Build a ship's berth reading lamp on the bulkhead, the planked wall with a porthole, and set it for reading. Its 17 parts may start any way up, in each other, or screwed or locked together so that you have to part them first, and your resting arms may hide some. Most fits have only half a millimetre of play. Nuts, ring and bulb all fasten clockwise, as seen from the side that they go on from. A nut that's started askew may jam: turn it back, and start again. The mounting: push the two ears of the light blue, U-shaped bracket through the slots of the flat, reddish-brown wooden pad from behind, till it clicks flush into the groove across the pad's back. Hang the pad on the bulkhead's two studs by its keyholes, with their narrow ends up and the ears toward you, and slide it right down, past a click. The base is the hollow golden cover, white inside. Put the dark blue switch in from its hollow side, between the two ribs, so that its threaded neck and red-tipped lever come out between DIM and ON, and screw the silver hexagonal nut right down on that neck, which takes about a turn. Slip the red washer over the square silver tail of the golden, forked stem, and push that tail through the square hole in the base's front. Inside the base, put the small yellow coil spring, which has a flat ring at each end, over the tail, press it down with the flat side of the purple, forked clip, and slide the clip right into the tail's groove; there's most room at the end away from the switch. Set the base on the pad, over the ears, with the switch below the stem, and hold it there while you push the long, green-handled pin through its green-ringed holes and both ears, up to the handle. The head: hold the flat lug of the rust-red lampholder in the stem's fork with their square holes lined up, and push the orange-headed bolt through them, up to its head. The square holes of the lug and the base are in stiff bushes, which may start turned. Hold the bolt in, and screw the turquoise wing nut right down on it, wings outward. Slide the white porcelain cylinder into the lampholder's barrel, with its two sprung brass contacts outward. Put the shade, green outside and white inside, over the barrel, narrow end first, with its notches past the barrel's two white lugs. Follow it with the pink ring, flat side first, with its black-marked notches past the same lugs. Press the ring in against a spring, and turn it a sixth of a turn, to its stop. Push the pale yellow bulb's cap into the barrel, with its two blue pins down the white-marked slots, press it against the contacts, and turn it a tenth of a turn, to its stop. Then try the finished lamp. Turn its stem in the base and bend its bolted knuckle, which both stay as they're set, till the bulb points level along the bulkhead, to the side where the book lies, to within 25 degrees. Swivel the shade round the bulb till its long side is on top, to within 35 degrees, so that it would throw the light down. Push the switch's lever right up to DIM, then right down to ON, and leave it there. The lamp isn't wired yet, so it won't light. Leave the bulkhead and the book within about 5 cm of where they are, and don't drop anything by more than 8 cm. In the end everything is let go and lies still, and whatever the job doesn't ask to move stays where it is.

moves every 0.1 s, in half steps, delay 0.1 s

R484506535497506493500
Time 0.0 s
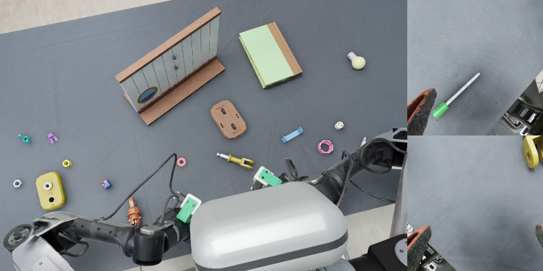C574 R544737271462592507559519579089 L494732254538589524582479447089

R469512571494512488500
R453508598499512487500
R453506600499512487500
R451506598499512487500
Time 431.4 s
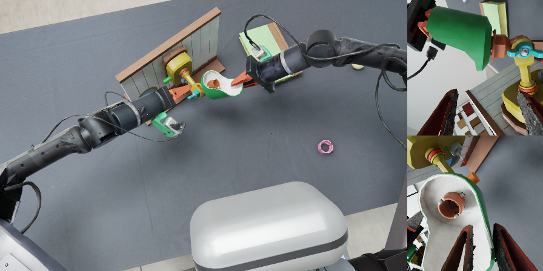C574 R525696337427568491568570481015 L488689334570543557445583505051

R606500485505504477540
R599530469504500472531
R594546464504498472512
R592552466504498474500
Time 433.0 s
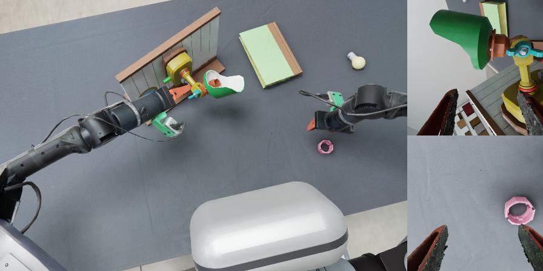C574 R589734316487599501599513491059 L488689334570543557445583505051

R575586460497500477500
R546556469497500487500
R519526478495502495500
R508508492
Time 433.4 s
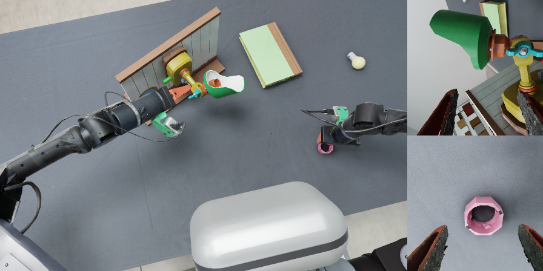C574 R599746311498600501600502492059 L488689334570543557445583505051

R505504497
R503504495
R503504495
R503502497
hold
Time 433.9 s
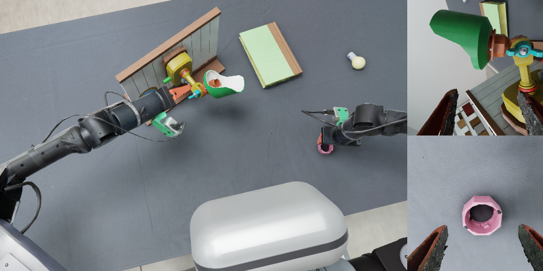C574 R599747311498600500600502492059 L488689334570543557445583505051

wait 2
R498514498
R494524499498498500500
R493528496
R488518497
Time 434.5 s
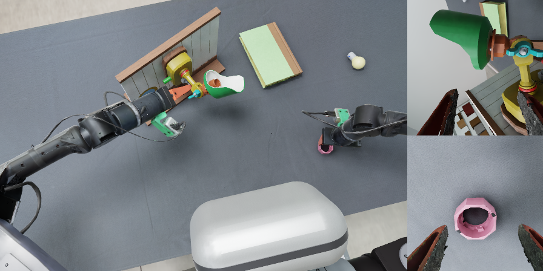C574 R601749310500600500600500491059 L488689334570543557445583505051

R490516498
R494516501
R496516501
R494516501
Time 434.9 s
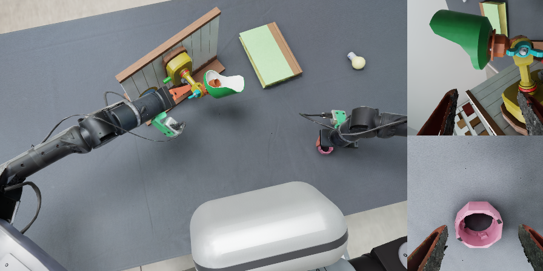C574 R600752310500600499600500491059 L488689334570543557445583505051

R494516501
R494514499
R496508499
R496504501
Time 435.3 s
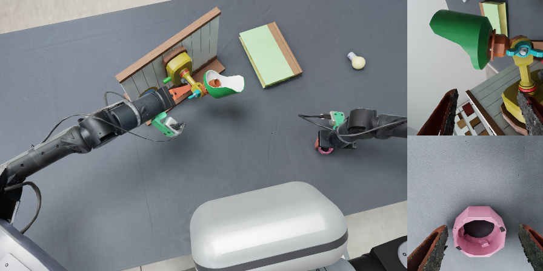C574 R600755310500600499600500491059 L488689334570543557445583505051

R495502503
R493502503
R494500501
R494500501
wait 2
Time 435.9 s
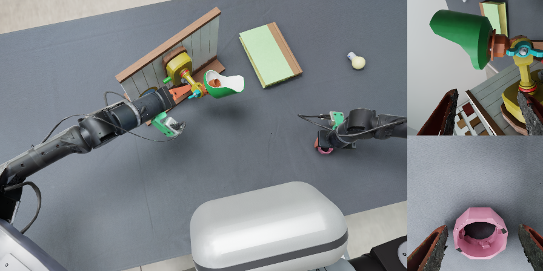C574 R600755310499600499600501491059 L488689334570543557445583505051

hold
hold
hold
R500500500500500500463
R500500500500500500463
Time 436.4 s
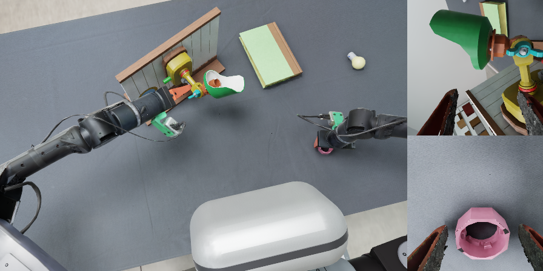C574 R599755310499600499600501492046 L488689334570543557445583505051

R500500500500500500476
R500500500500500500482
R500500500500500500482
R500500500500500500482
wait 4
R500456502
R498412502
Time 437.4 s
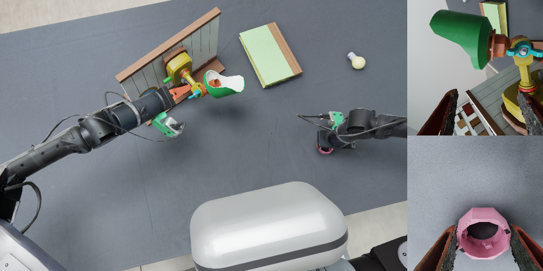C574 R599754310499600499600501492041 L488689334570543557445583505051

R471392518503498507490
R456396533504498511490
R442402538503498515490
R435406541505498515490
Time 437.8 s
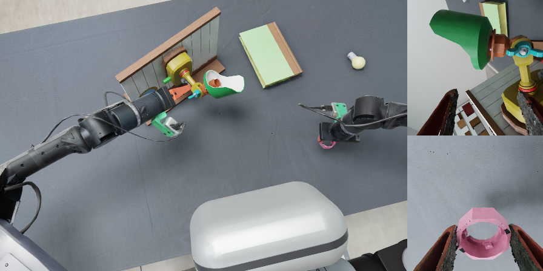C574 R594737312495600497600505493041 L488689334570543557445583505051

R431408540504496517490
R426410538502496517490
R425412540504496517490
R421414540504496519490
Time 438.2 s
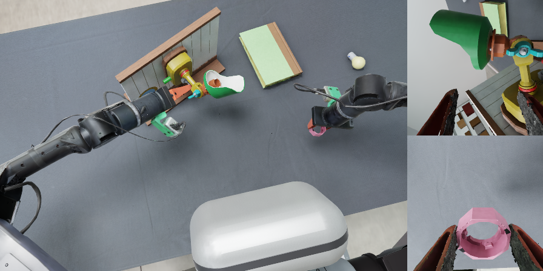C574 R579719318482598497598518495041 L488689334570543557445583505051

R422416538502496519490
R419418539502496519490
R417420539502494519490
R415424538502494519490
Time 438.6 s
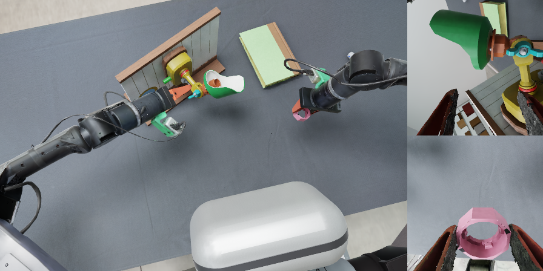C574 R566706324471596496596529496041 L488689334570543557445583505051

R411430539502496519490
R410432537501496521490
R406438536501494521490
R405442538501494521490
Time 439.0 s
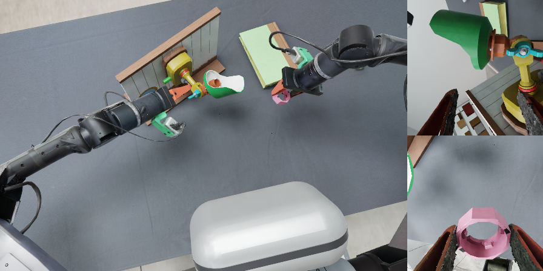C574 R549693331458590495591542498041 L488689334570543557445583505051

R401450537501494523490
R399456537499494522490
R400476535498496520490
R396494534498496520490
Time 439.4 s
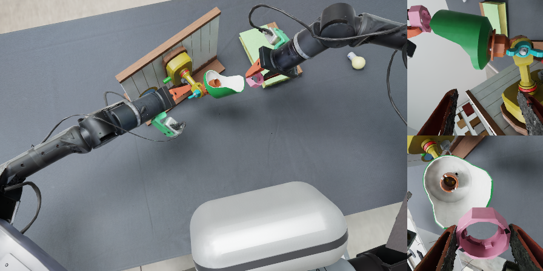C574 R531685339444583494583556501041 L488689334570543557445583505051

R404534515499496514490
R414570499497498505490
R449556488
R479526491
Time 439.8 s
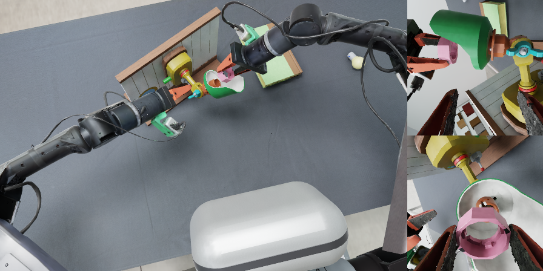C574 R514690342437578492578563503041 L488689334570543557445583505051

R496502499
R503498505
R503498505
R503498503
R502498502
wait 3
R505502503501498504490
R511508505500496508490
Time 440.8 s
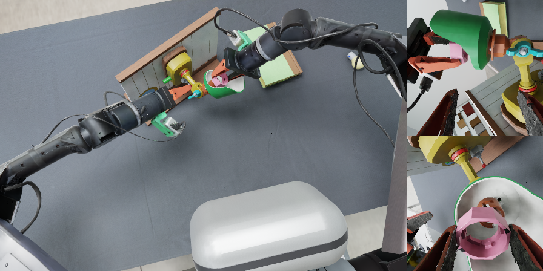C574 R512692342437577491577564504041 L488689334570543557445583505051

R511510505499498506490
R511516505497498505490
R506516501498494508490
R506514501497498505490
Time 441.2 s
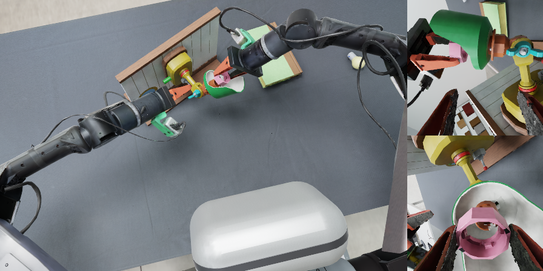C574 R513693343434574490574567506041 L488689334570543557445583505051

R500514498
R495510497
R493510494
R493510496
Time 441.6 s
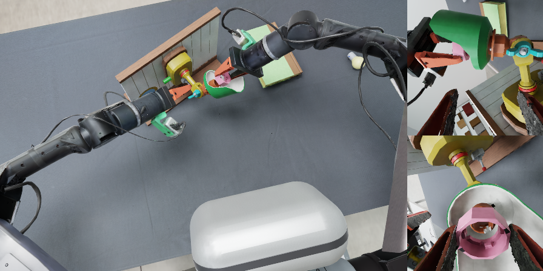C574 R514694343432573489573569505041 L488689334570543557445583505051

R495508495
R497506495
R497504495
R497506495
R497504497
R497504497
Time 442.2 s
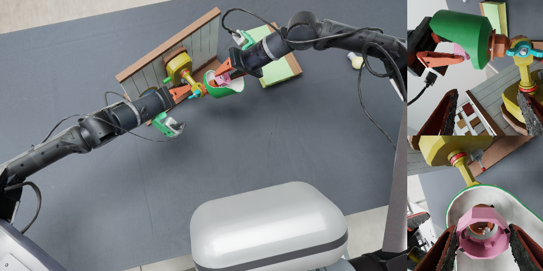C574 R513695343432573489573569505041 L488689334570543557445583505051

R498502498
hold
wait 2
R503498497502498498490
R505496495502496498490
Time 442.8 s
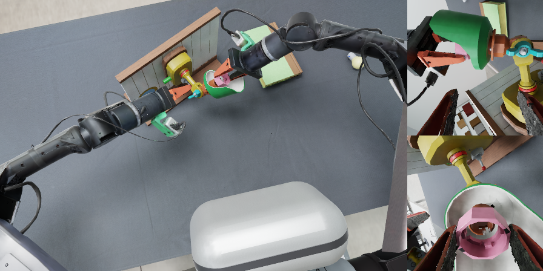C574 R513696343432573489573569505041 L488689334570543557445583505051

R500498498
R496502501
R494504501
R492502498
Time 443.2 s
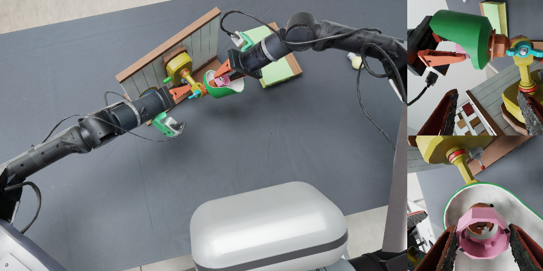C574 R513696342433573488573568506041 L488689334570543557445583505051

R496502499
hold
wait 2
R497502503500502500490
R495504505
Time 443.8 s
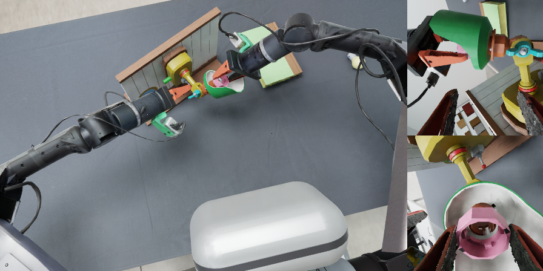C574 R512696342433573489573568507041 L488689334570543557445583505051

R493506503
R492508498
R492508498
R492508498
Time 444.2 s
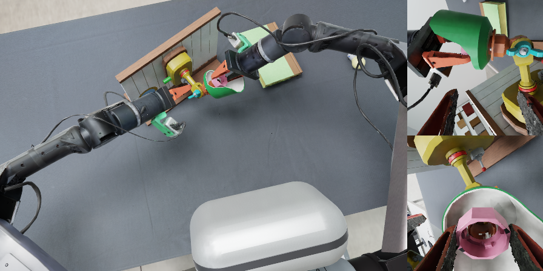C574 R511697343433573489573568506041 L488689334570543557445583505051

R490510498
R500500500
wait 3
R498500498
R499500496
R499500494
R499500494
R499500494
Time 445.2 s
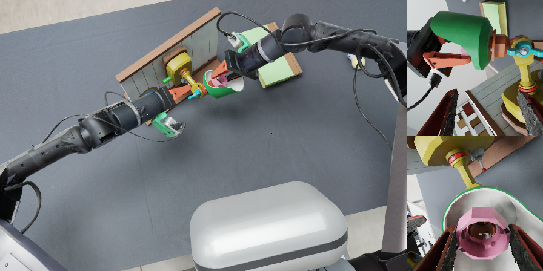C574 R511697343433573489573568506041 L488689334570543557445583505051

R497504493
R495506495
R497506495
R497504495
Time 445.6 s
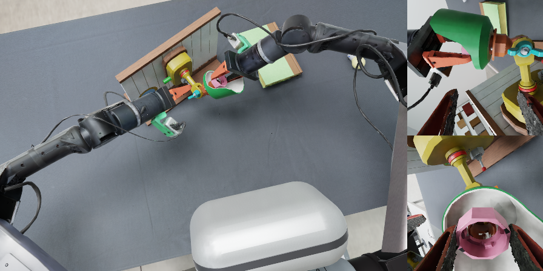C574 R511697342433573489573568506041 L488689334570543557445583505051

R497504495
R497504495
R497504497
R500500500
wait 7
R500500498
R499500496
R499500494
R499500494
R500498492
R500498492
R499498494
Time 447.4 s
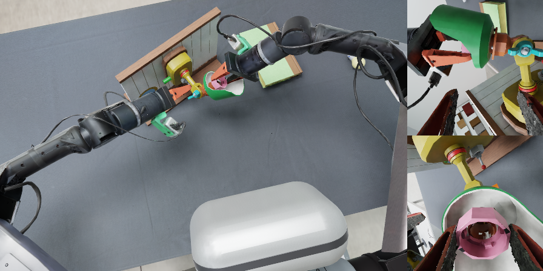C574 R511697341433573489573568506041 L488689334570543557445583505051

R499498496
hold
hold
hold
hold
